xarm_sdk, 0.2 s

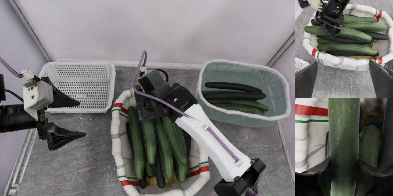R 382 26 216, 42 35 -84, 29 -92 -25, 35. L 279 191 414, 29 -90 -31, -95 -31 2, 87. Camera 70 20 888, 49 -1 -87, 0 -100 1
right.set_servo_cartesian([382.0, 26.2, 216.4, -163.7, -29.2, 9.4])
right.set_gripper_position(340)
left.set_servo_cartesian([279.1, 190.7, 413.8, 175.7, -71.8, -67.6])
left.set_gripper_position(850)

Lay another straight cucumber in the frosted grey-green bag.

right.set_servo_cartesian([381.6, 22.3, 257.5, -159.7, -33.2, 7.7])
right.set_gripper_position(214)
left.set_servo_cartesian([278.9, 190.6, 413.8, 175.3, -71.8, -67.2])
